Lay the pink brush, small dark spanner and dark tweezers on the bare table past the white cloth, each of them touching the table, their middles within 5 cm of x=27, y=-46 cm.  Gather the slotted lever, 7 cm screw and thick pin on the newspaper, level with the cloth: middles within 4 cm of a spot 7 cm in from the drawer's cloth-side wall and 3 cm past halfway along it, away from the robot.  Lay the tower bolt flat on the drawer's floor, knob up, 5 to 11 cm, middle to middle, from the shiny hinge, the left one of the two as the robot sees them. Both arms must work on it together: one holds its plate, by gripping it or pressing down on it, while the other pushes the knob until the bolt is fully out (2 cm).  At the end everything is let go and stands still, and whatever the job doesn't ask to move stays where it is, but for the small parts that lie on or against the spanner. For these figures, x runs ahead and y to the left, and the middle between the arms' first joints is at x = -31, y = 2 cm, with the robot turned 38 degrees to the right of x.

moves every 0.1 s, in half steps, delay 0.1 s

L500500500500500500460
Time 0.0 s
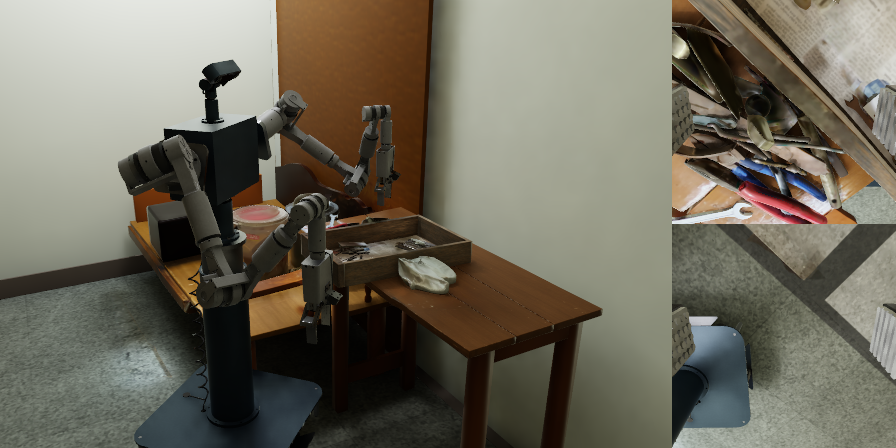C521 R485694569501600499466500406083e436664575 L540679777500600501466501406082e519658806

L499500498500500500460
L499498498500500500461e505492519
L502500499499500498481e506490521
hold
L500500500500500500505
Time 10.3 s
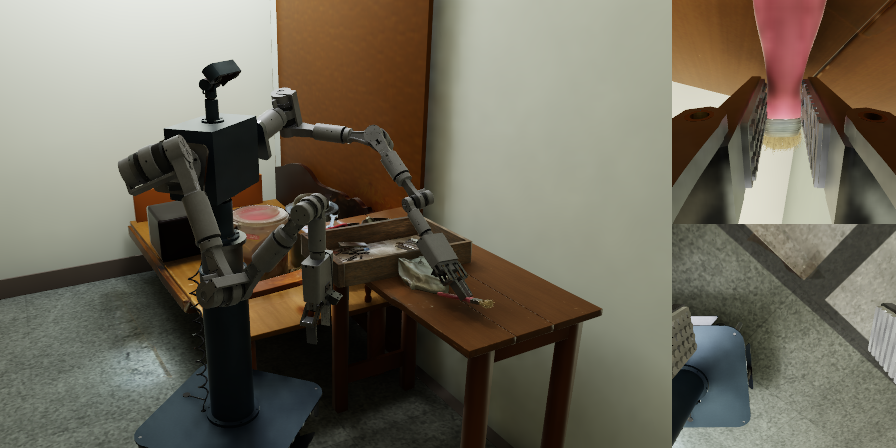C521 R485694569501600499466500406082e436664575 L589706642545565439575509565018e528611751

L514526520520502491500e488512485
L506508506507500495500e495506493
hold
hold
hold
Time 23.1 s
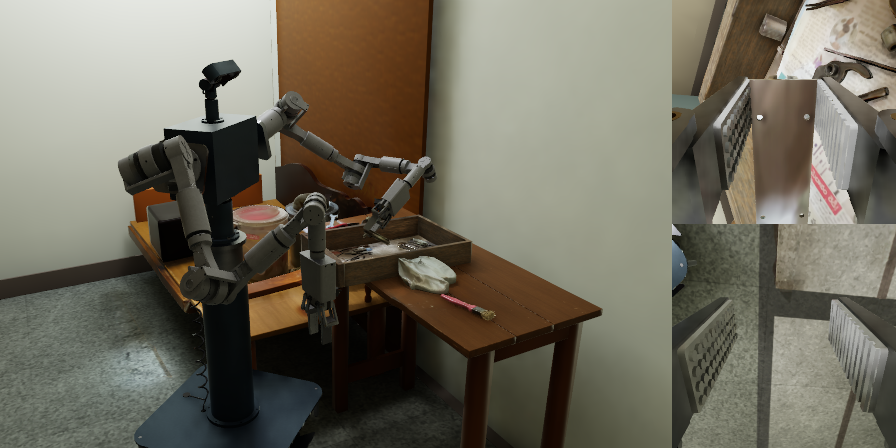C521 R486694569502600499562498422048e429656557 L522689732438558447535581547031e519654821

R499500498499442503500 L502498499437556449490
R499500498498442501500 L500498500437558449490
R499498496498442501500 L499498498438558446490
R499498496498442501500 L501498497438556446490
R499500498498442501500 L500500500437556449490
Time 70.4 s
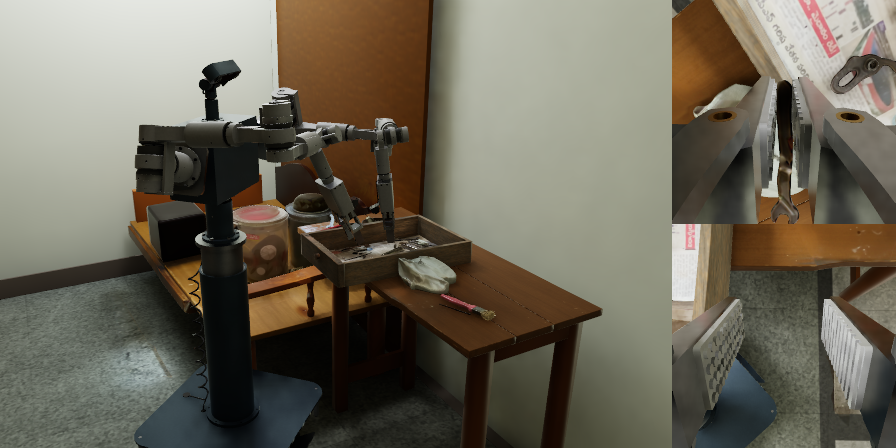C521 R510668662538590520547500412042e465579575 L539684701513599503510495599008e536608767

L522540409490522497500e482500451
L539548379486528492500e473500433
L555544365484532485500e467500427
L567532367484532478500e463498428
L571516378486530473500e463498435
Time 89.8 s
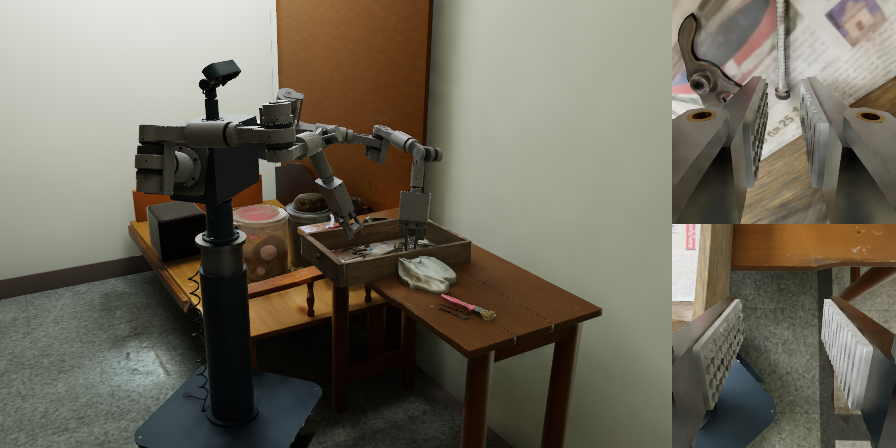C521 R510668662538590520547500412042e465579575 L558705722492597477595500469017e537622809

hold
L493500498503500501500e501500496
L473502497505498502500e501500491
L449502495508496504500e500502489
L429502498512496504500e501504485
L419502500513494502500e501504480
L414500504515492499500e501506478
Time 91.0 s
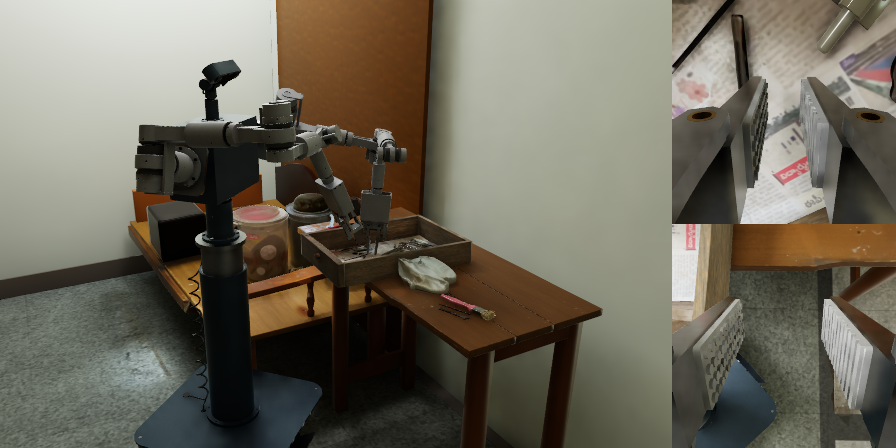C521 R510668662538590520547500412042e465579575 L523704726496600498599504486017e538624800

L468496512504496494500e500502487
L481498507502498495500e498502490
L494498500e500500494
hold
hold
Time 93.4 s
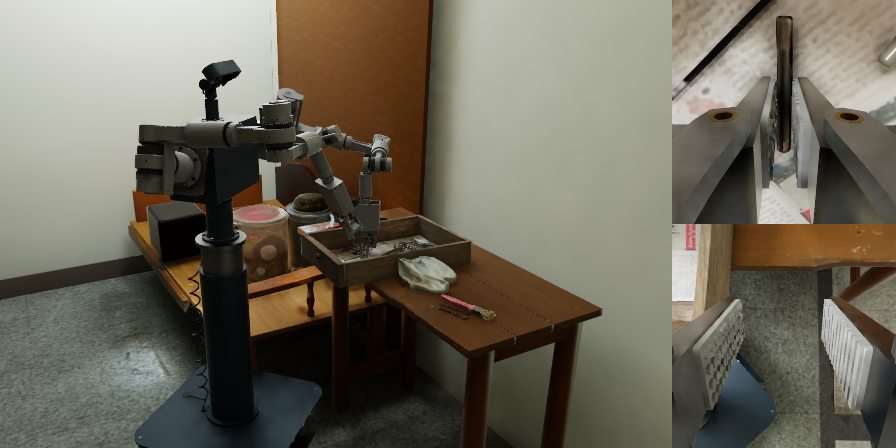C521 R510668662538590520547500412042e465579575 L520712727500600500599500486007e536628797

L500500500500500500507
hold
hold
hold
L516488498499500498500e501498502
L561454497501500496500e504492505
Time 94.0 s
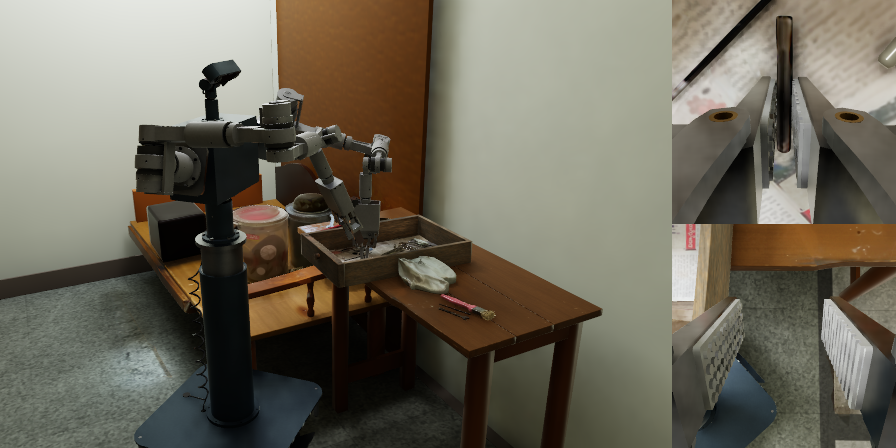C521 R510668662538590520547500412042e465579575 L522710727500600501599500486007e537627798

L602414499500498494500e507484508
L615390507e509478512
L603386520497496503500e509478512
L575402524496496508500e506482511
L540438517496498506500e504490505
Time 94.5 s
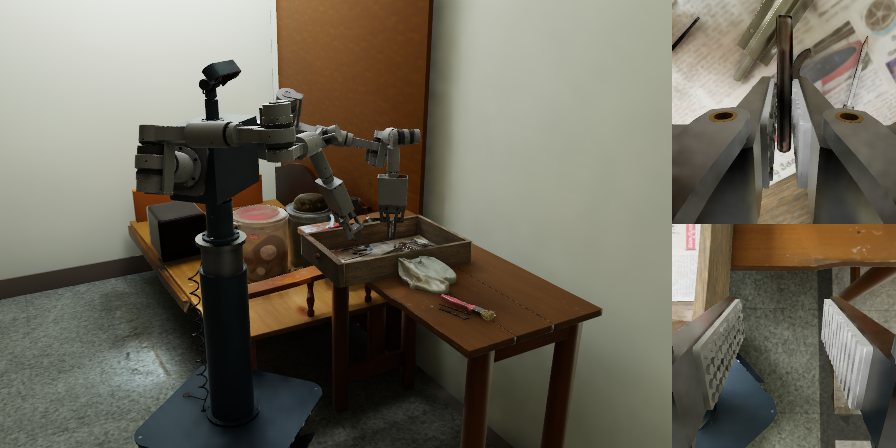C521 R510668662538590520547500412042e465579575 L546686732500600500599501487007e538624800

L515476505e501496502
L504494499
hold
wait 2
L516554490e492528495
L538662482501498497500e470584488
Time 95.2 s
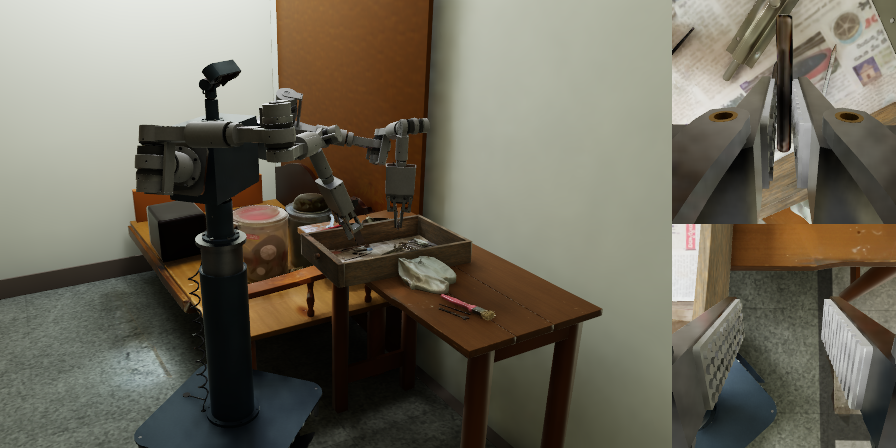C521 R510668662538590520547500412042e465579575 L550687731499600498599500487007e537626800

L532684495e462594488
L505594507e480548497
L497518503
hold
hold
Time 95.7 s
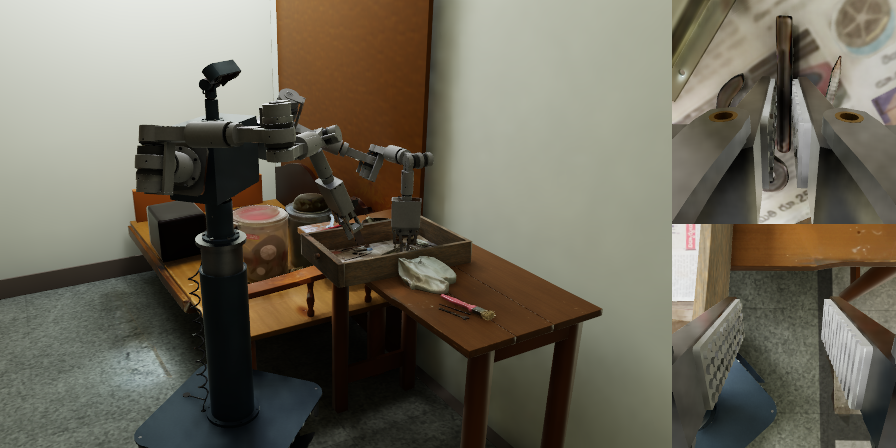C521 R510668662538590520547500412042e465579575 L554711731500600500599500488007e533637799

hold
L500500500500500500514
L500498500500500500509
L500486500500500500506
L500476500
L501472497
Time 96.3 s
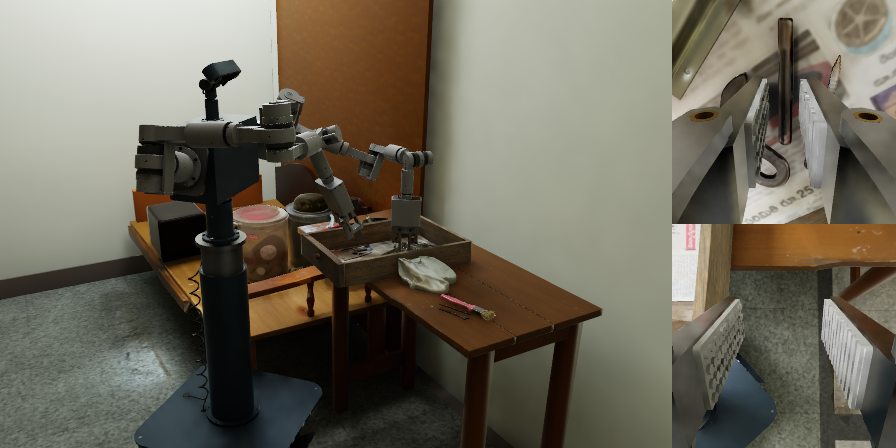C521 R510668662538590520547500412042e465579575 L554708731500600500599500488016e533636799

L501472497
L502480499
L502492499
hold
hold
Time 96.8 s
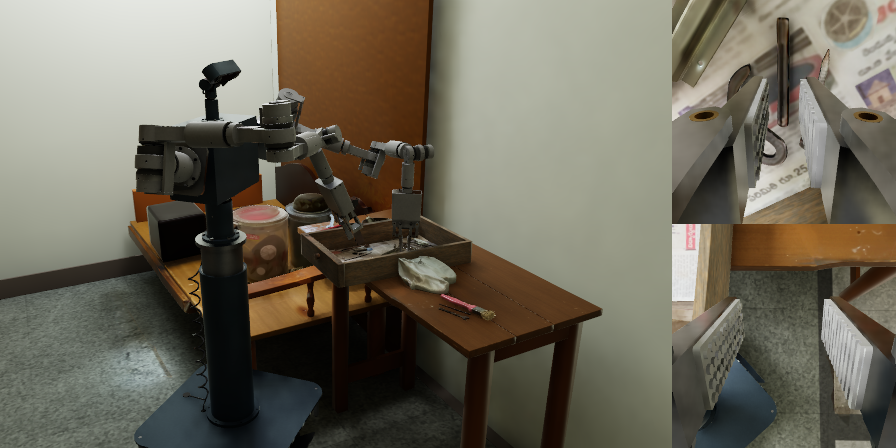C521 R510668662538590520547500412042e465579575 L554705731500600500599500488016e535632798

hold
L502454499e511476494
L501366497e527430486
L503350497e529422485
L505424496e512460493
L502486499
hold
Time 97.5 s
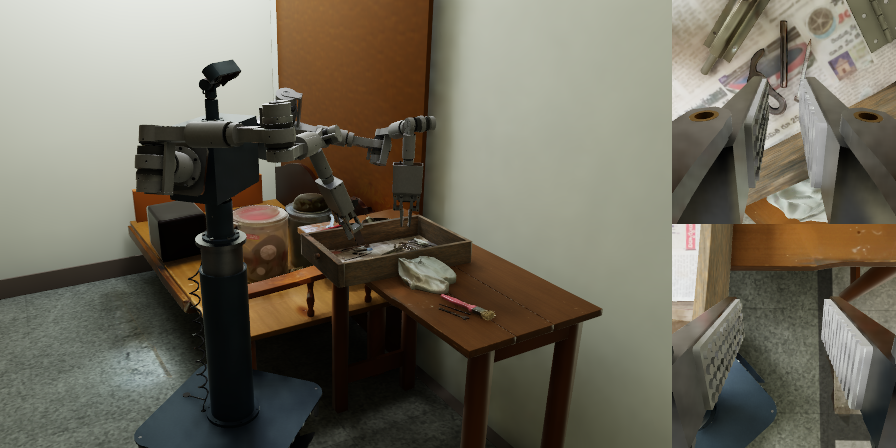C521 R510668662538590520547500412042e465579575 L554681730500600500599500488016e538623796

hold
hold
hold
hold
hold
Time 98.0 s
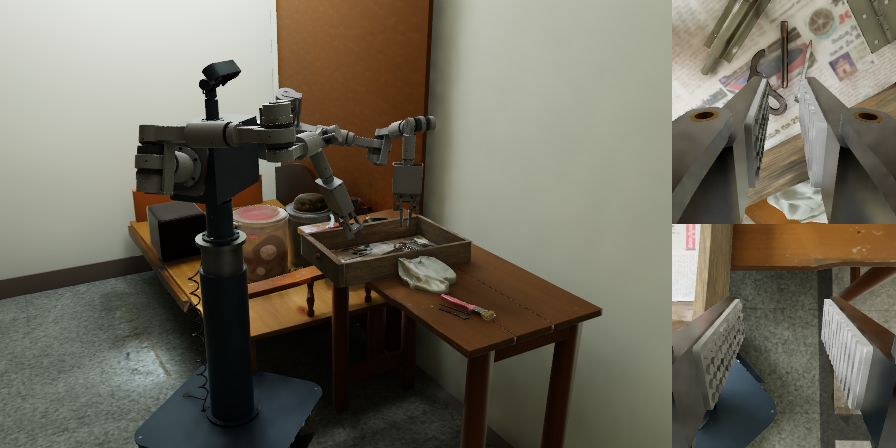C521 R510668662538590520547500412042e465579575 L554681730500600500599500488016e538623796

hold
hold
hold
hold
hold
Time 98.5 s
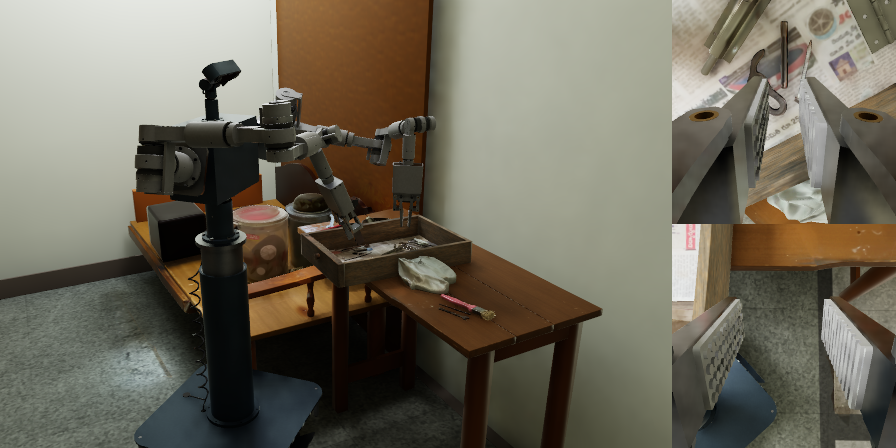C521 R510668662538590520547500412042e465579575 L554681730500600500599500488016e538623796

hold
hold
hold
hold
hold
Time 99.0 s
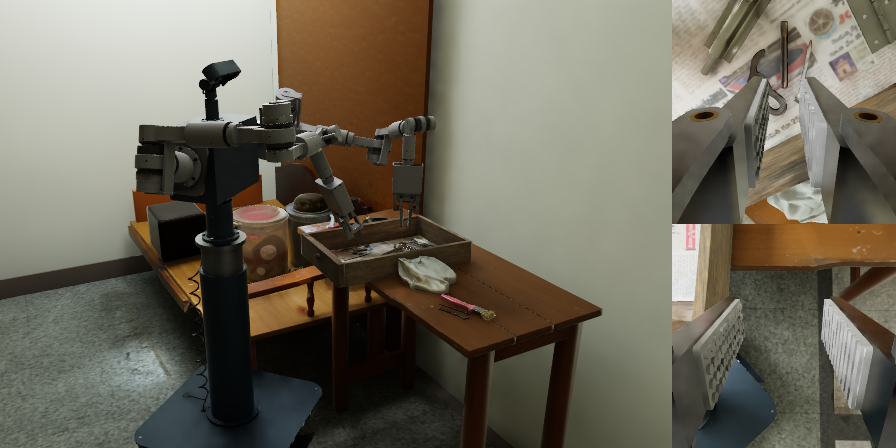C521 R510668662538590520547500412042e465579575 L554681730500600500599500488016e538623796

done
